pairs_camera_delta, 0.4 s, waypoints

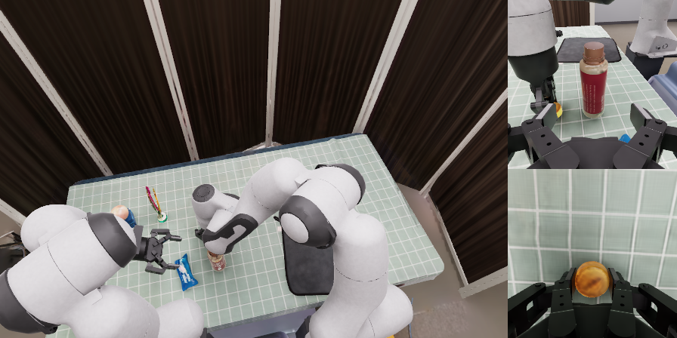R -148 265 1199, 1 59 81, 97 -20 13, 36. L -253 281 1044, 91 20 36, 5 82 -57, 85. Camera 1160, -1 -57 -82

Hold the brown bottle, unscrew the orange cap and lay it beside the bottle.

R: position x=-7 y=-7 z=+6 rotation rx=+1.3 ry=+0.7 rz=+0.4 grip=-36 | L: position x=+3 y=+2 z=+1 rotation rx=-0.1 ry=+0.2 rz=+0.1 grip=+1
